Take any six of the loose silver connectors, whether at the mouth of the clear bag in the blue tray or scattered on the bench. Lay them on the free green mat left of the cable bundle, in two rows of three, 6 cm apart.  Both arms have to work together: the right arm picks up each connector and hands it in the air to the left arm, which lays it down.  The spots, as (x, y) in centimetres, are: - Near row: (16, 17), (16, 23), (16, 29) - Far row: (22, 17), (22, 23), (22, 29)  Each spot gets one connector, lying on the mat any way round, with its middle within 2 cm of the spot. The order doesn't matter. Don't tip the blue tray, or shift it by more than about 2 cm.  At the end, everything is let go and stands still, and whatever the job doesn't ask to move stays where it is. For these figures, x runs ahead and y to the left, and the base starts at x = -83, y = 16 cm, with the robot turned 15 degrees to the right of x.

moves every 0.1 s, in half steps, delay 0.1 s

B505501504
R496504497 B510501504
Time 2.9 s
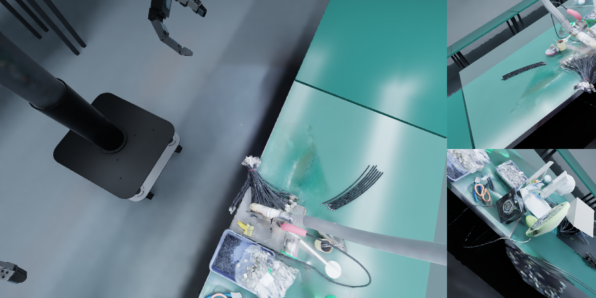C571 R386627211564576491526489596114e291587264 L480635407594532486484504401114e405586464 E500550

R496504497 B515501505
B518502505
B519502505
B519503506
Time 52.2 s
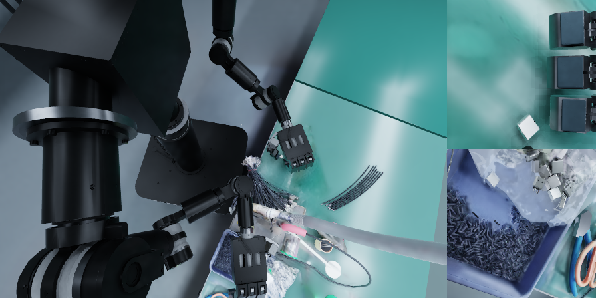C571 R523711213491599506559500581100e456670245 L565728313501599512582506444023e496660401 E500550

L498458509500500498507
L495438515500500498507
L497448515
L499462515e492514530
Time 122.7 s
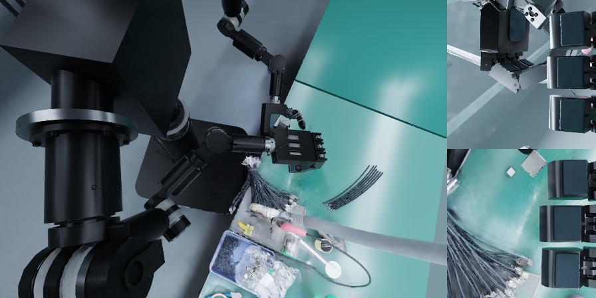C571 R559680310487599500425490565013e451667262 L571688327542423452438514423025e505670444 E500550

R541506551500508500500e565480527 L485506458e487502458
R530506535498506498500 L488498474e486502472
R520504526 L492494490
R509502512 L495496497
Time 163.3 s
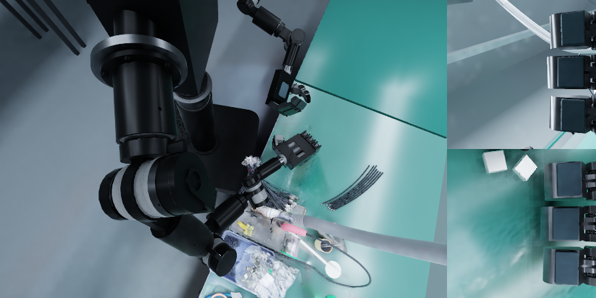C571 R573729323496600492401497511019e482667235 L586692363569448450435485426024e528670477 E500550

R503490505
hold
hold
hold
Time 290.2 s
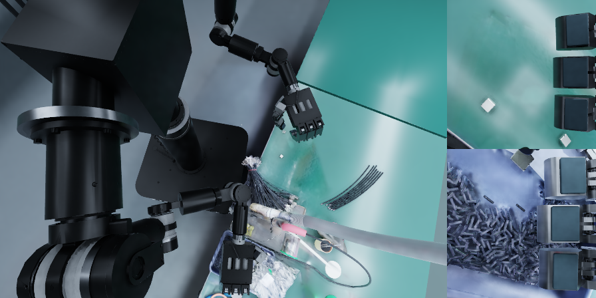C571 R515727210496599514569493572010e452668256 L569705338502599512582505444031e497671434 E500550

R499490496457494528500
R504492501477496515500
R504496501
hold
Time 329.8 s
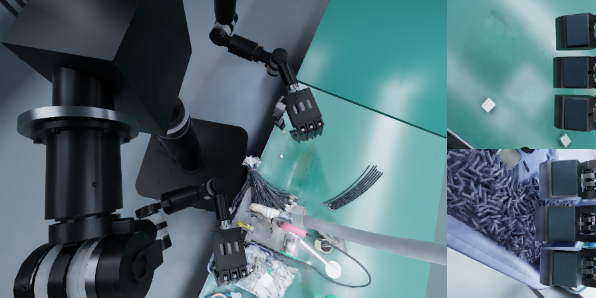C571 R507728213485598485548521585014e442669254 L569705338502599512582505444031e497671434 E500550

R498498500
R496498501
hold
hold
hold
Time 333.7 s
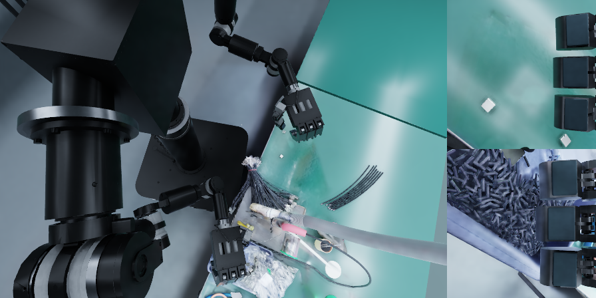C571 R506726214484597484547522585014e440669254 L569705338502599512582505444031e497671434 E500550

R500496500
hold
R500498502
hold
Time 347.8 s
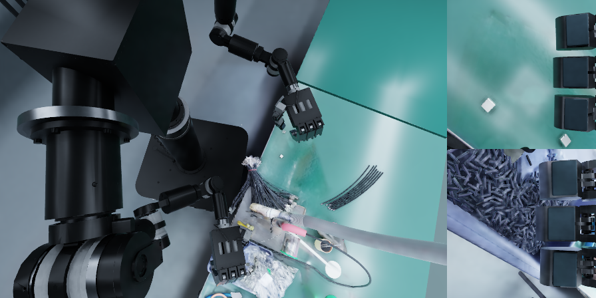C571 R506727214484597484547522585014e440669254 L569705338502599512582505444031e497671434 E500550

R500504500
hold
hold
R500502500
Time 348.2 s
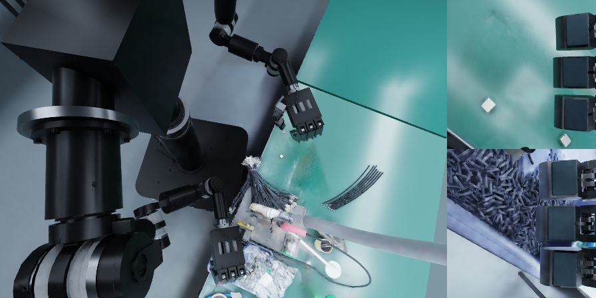C571 R505727214484597484547522585014e441669255 L569705338502599512582505444031e497671434 E500550

hold
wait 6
R502498500
hold
R502500500
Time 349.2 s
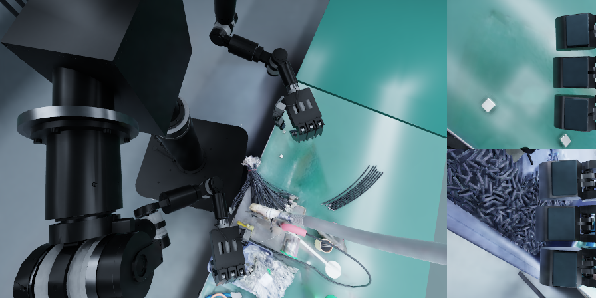C571 R505727214484597484547522585014e441669255 L569705338502599512582505444031e497671434 E500550

R504500499
R504500499
R503500497
R504498499
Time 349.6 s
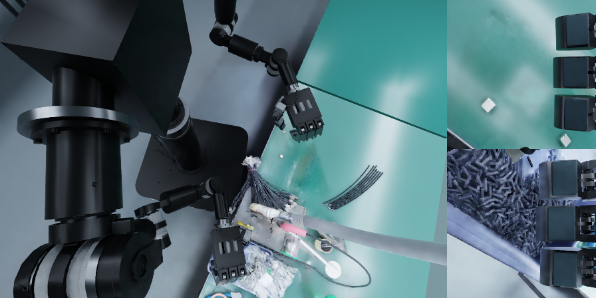C571 R506727214484597484547522585014e441669255 L569705338502599512582505444031e497671434 E500550

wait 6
R500500498502500498500
R500502498
R502502500
R504500501
R504500501
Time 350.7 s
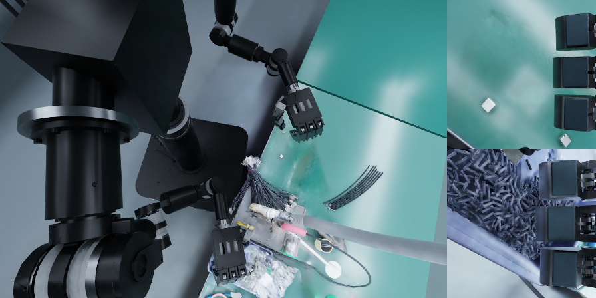C571 R507727214485598484547521585014e441669255 L569705338502599512582505444031e497671434 E500550

R504500501
R505500503
R503500505
R503500505
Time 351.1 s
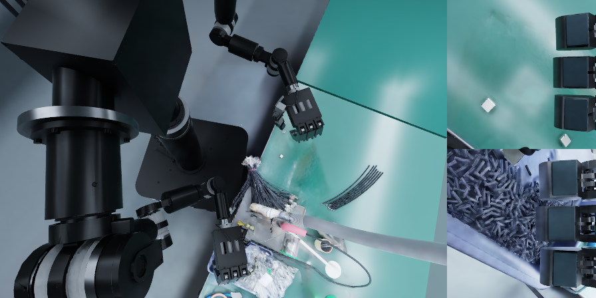C571 R508727214485598484547521585014e442669255 L569705338502599512582505444031e497671434 E500550

R503500503
R500500502
R500500502
hold
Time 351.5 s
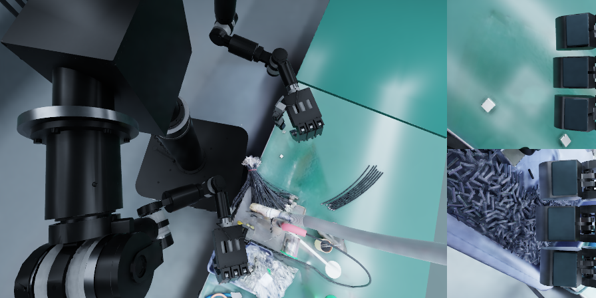C571 R508727215484598484547521585014e443669255 L569705338502599512582505444031e497671434 E500550

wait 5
R500498500
R500496502500500502500
R502496500
R505496495
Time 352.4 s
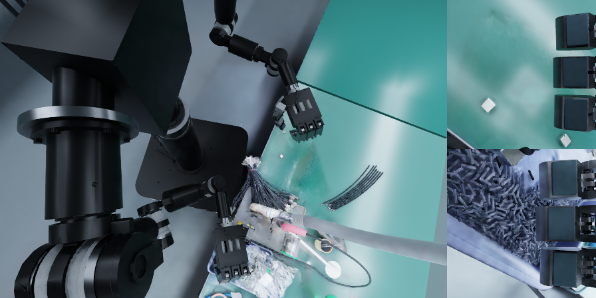C571 R508727215484598484547521585014e443669255 L569705338502599512582505444031e497671434 E500550

R505498495
R505500495
R503504497
R502506500
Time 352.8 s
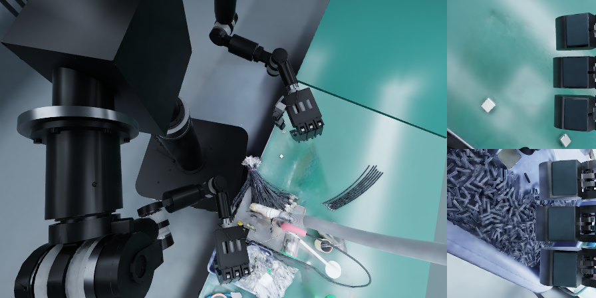C571 R509727214484597485547521586014e443669255 L569705338502599512582505444031e497671434 E500550

hold
R500502500
R498502500
R496500501
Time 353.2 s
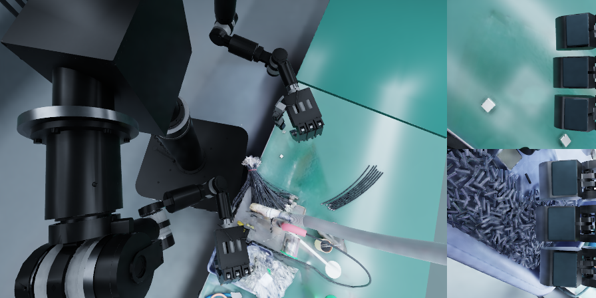C571 R509728214484597484547522586014e444669255 L569705338502599512582505444031e497671434 E500550

R497498503
R497500503
R495500503
R494498501
R496498501
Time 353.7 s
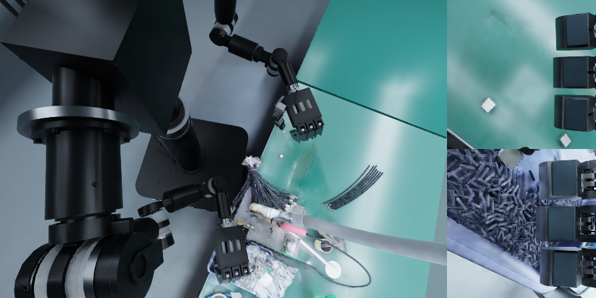C571 R508728215483597485547521586014e443669255 L569705338502599512582505444031e497671434 E500550

R498500500
R498500500
R497498503
hold
hold
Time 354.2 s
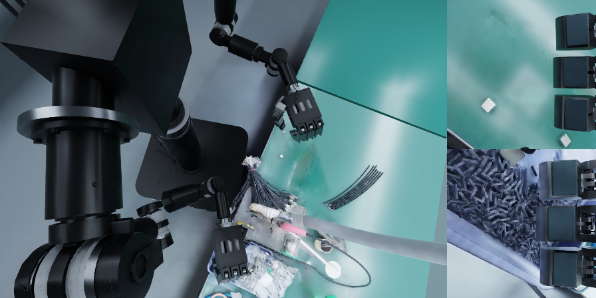C571 R507728215484597485547521586014e443669255 L569705338502599512582505444031e497671434 E500550

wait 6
R500500498
R498500498
R498500500
hold
hold
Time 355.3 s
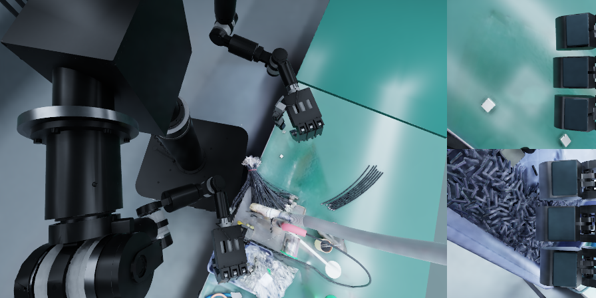C571 R507728215484598485547521586014e442669255 L569705338502599512582505444031e497671434 E500550

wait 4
R498498500
R498496502
R498496502
hold
R498498500
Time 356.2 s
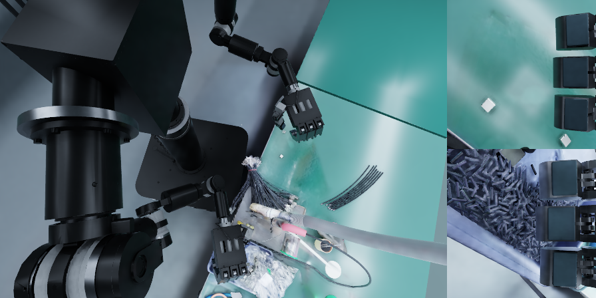C571 R507727215484598485547521586014e442669255 L569705338502599512582505444031e497671434 E500550

R498496500
hold
hold
hold
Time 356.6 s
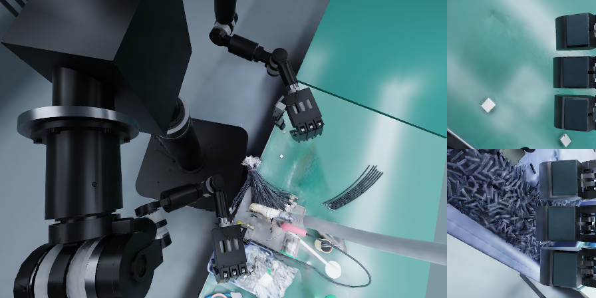C571 R507727215484598485547521586014e441669255 L569705338502599512582505444031e497671434 E500550

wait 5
R500500500501500496500
R500500500503500493500
R500502500505500493500
R500502500507498492500
R500502498507498492500
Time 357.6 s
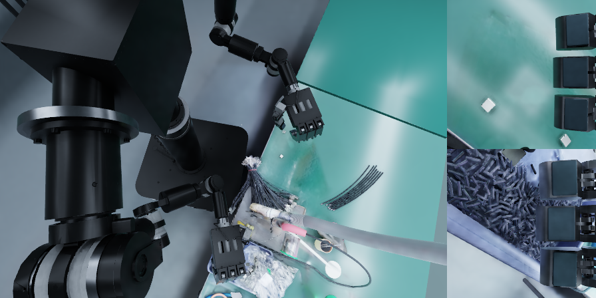C571 R507727215488598487548517586014e440669255 L569705338502599512582505444031e497671434 E500550

R500502498507498492500
R500502500507498492500
R500502500507498492500
R500502498507498492500
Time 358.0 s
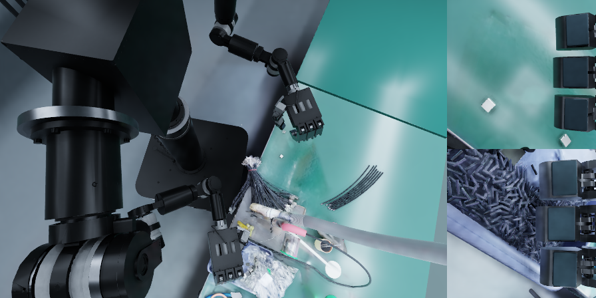C571 R507727215494600492547510588014e436669253 L569705338502599512582505444031e497671434 E500550

R500502500507498492500
hold
hold
hold
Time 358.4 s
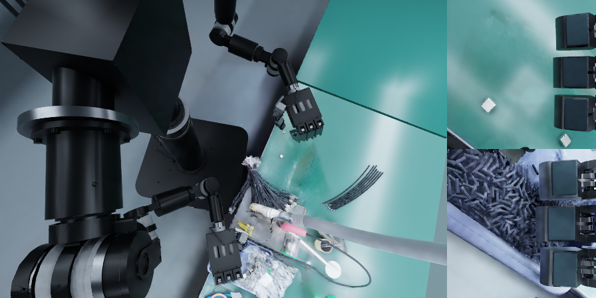C571 R507727215497600495547506588014e433669252 L569705338502599512582505444031e497671434 E500550

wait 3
R502502500503500497500
R502502498505498497500
R500502498505498497500
R500502500505498495500
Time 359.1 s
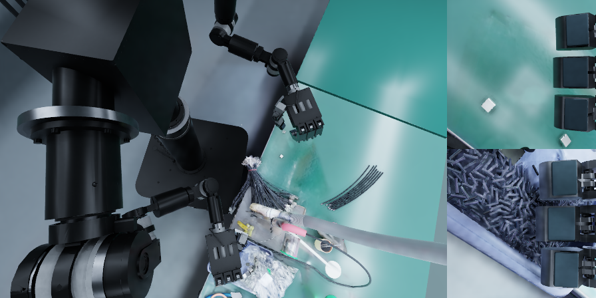C571 R507728215499600497546503589014e432669251 L569705338502599512582505444031e497671434 E500550

R500502500505498495500
R498502498507500494500
hold
hold
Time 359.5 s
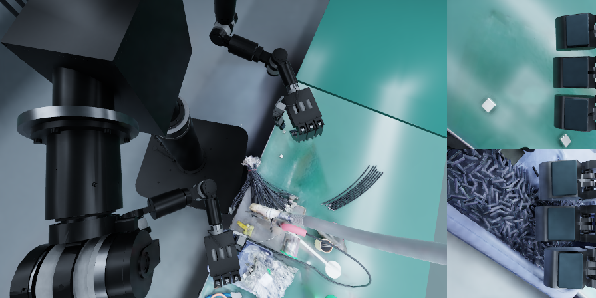C571 R507727215503600501545498589014e430668250 L569705338502599512582505444031e497671434 E500550

hold
hold
hold
hold
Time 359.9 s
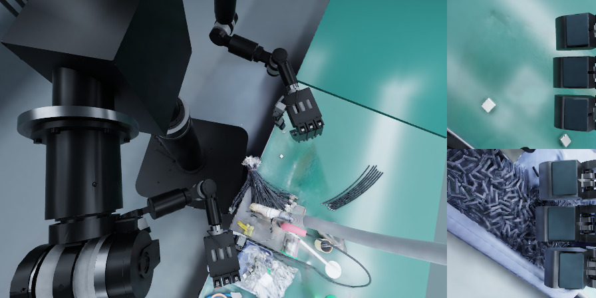C571 R507728215503600501545497589014e430668250 L569705338502599512582505444031e497671434 E500550

hold
R502496502499500504500
R502492502497502507500
R507484503498506511500
R509476502497508515500
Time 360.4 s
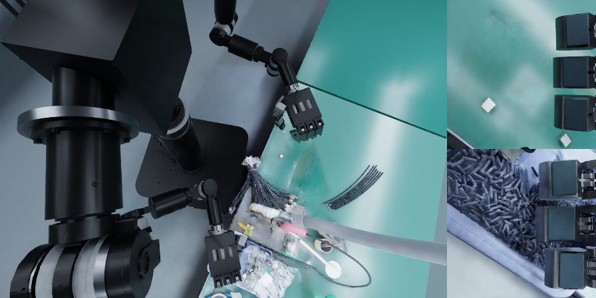C571 R506727215496600500547502588014e432669251 L569705338502599512582505444031e497671434 E500550

R522472499502510508515
R534468495507514503515
R537466492507514503522
R537466492506514501519
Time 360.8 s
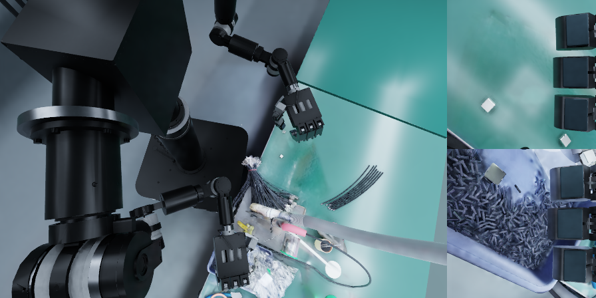C571 R511721214491600503554502584036e439669254 L569705338502599512582505444031e497671434 E500550

R537464492506510499540
R535464492502504500536
R527472494500500498528
R520478498500500498517
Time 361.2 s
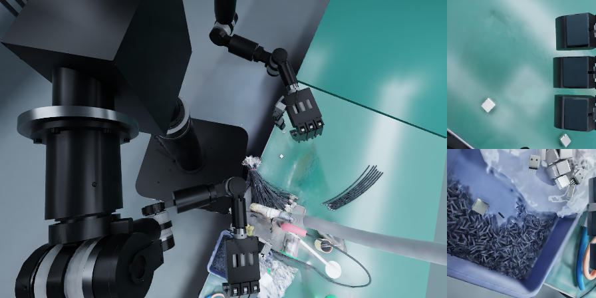C571 R518714213491599506559500581091e446669255 L569705338502599512582505444031e497671434 E500550

R508488498
hold
hold
hold
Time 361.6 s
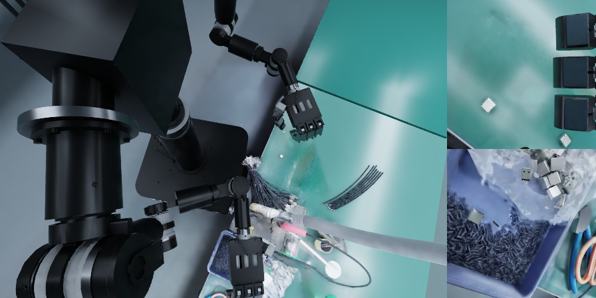C571 R521712213492599506559500581100e446669254 L569705338502599512582505444031e497671434 E500550

hold
R498500500498488500491
R494498501498478498491
R489498504493462497478
R485498505491450498476
R483498506490446500480
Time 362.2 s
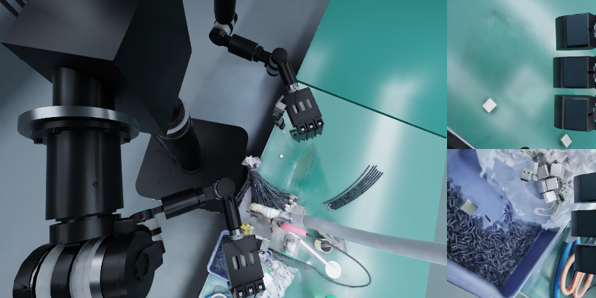C571 R519711213492600501539502592066e435669248 L569705339502599512583505444031e497671434 E500550

R482496504489446498477
R484500503489444498491
R486504503489444498487
R488510502489446498500
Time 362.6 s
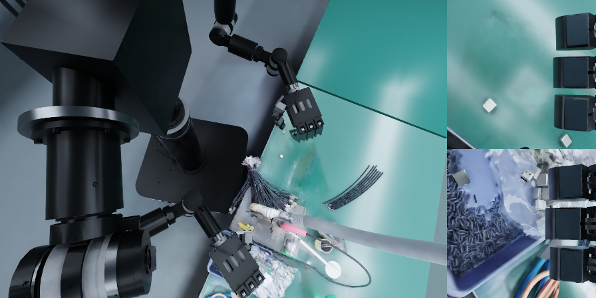C571 R516711214497599490494510599030e415664224 L569705339502599512583505444031e497671434 E500550

R492510500487446499500
R494510501487446499495
R494512501489446498494
R494512499489444498500
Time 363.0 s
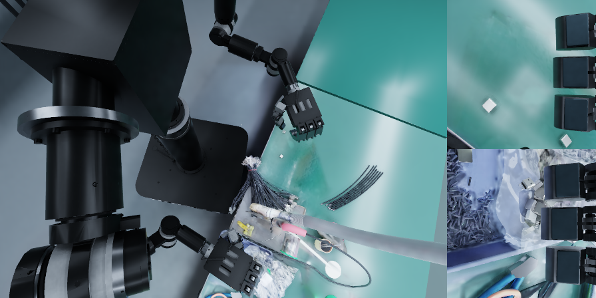C571 R516712216505599484460516590022e410656202 L569705339502599512583505444031e497671434 E500550

R494510499487444499500
R496510499485446497495
R496510499487446497495
R496510499489450496500
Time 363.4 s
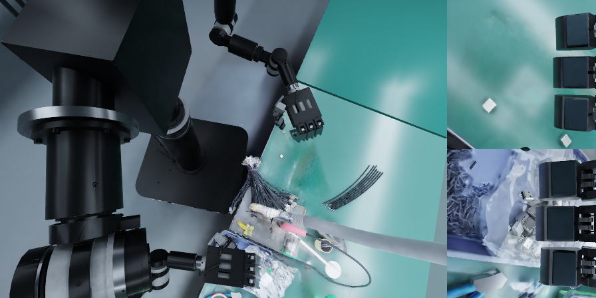C571 R514715217514597481427523565016e415645181 L569705339502599512583505444031e497671434 E500550

R498512498489454496500
R500518500492472500500
R501522496496490499500
R500524500
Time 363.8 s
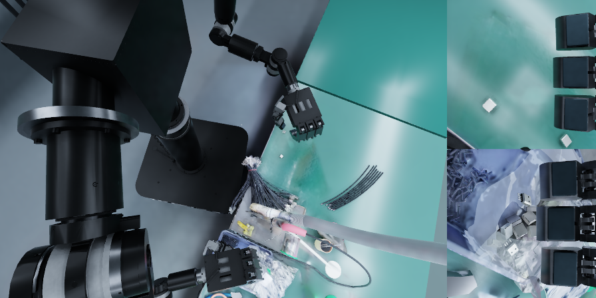C571 R514719217521596480413527542016e422640172 L569705339502599512583505444031e497671434 E500550

R500526502
R500520502
R500514502
R500508500
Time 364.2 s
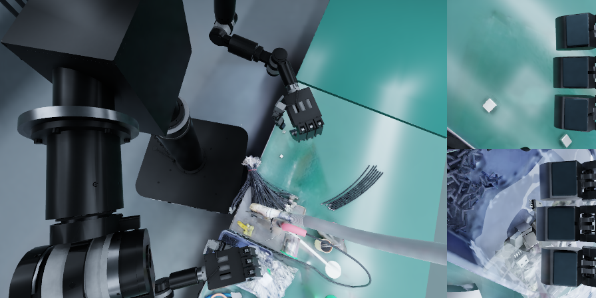C571 R514723217521596480413528541016e422643174 L569705339502599512583505444031e497671434 E500550

hold
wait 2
R500502502
R500502502
R500504502
